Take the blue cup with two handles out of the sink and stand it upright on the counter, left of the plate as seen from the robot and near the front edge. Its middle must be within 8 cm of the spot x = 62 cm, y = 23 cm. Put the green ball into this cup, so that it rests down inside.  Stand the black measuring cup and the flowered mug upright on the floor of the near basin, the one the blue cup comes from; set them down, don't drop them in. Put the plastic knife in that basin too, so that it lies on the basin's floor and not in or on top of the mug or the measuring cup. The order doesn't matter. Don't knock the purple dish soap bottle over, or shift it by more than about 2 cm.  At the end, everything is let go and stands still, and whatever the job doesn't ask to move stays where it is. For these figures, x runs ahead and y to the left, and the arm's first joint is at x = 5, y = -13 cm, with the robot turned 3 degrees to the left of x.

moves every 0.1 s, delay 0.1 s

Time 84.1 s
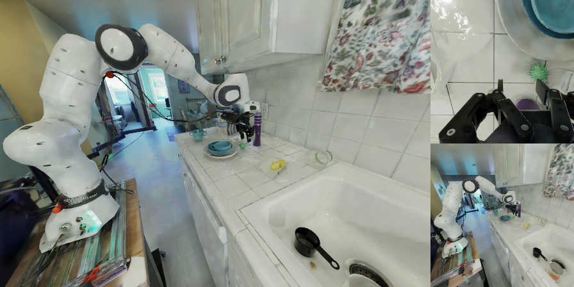C523 R538576436517598510457498590057e429472377

R505508519499508498500
R506507515499506498500
R506507514498505498500
R507506511498504498500
R507506510498504498500
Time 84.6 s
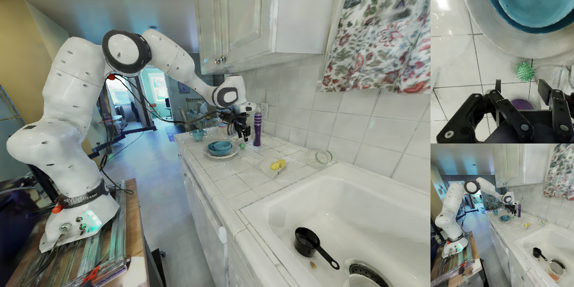C523 R537577443517598509463498593059e429474380

R507505509498503498500
R506505507498503498500
R506505507498503498500
R506505507498503498500
R506505506498503498500
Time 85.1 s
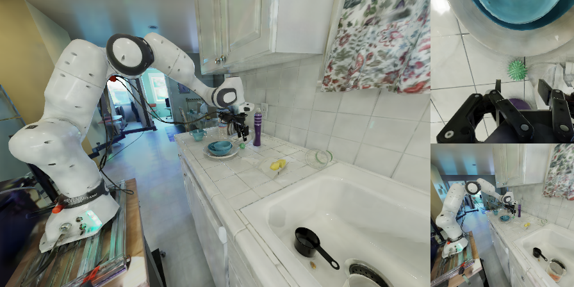C523 R537578447518598509467498594059e429475382

R507504503498502498500
R507504500
R508503498
R508503497
R507503497
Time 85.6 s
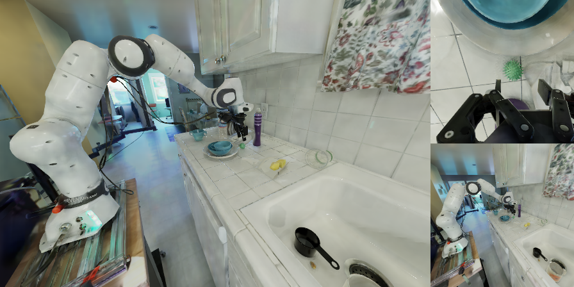C523 R537578447518598508468498595059e429476383

R506503498
R504503500
R502501501
hold
hold
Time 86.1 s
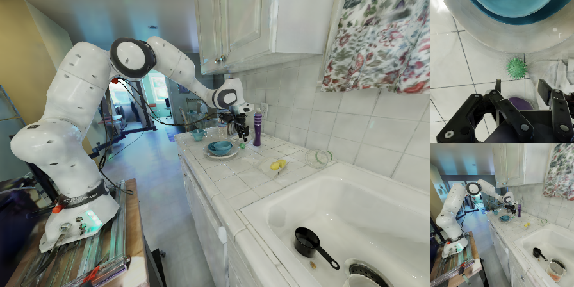C523 R538579447520598507468500595059e430477384

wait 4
R499512499
R498524498
R498533498
R497539497
R497534497
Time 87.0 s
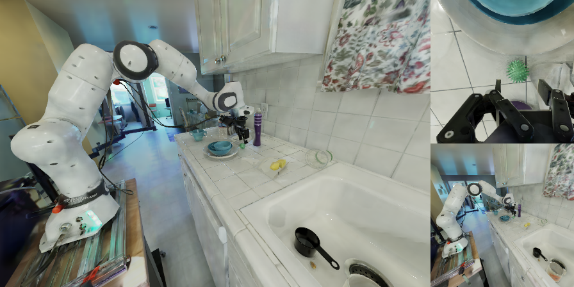C523 R539587447520598507468500595059e431479385

R497528497
R497517497
R497509498
R497502498
R497498498
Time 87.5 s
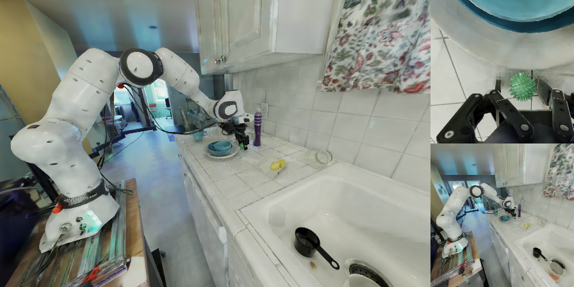C523 R539593447520598506468500595059e433482386

R496498498500500501460
R496498498500500501460
R496498498500500501460
R496498498500500501460
R496498498500500501463
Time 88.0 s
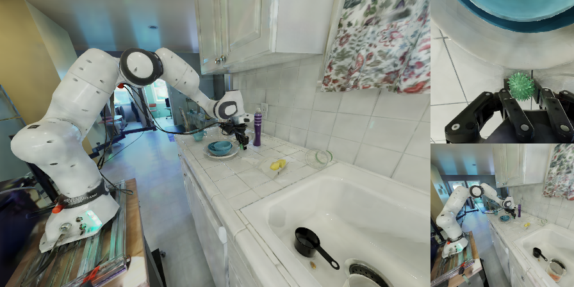C523 R539593447520598506468500595031e433482386

R496498498500500501469
R496498498500500501469
R496498498500500501469
R496498498
R496499497
R496499497
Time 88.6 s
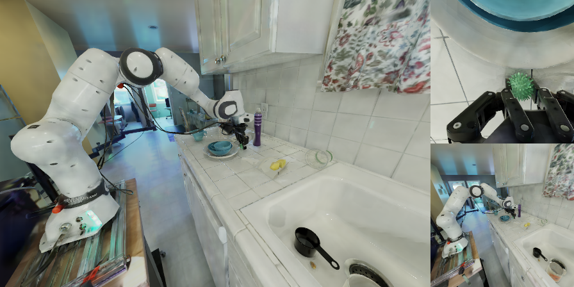C523 R539593447520598507468500595031e433482386

R497500498
R498491498
R498483499
R499470500
R499460500
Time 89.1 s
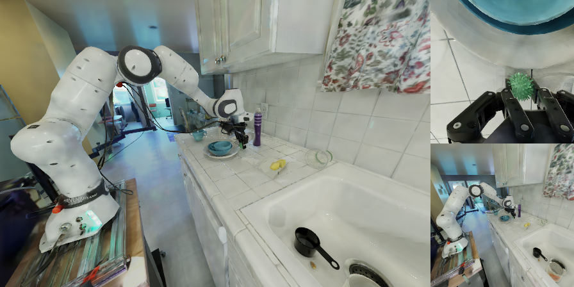C523 R538589446520598506468500595031e432480385

R499468501
R499480501
R500494501
R500503501
R501505502
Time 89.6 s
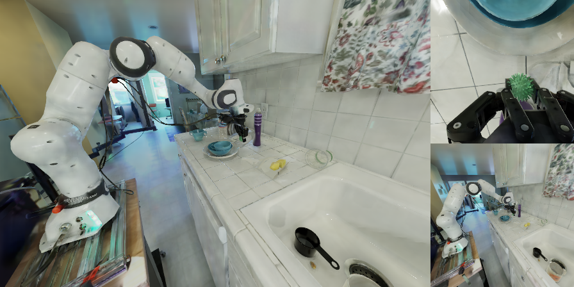C523 R537580446519598506468500595031e429476384

R501504502
R502503503
R503502503
R503502503
R503502503
R503501503
R504501502
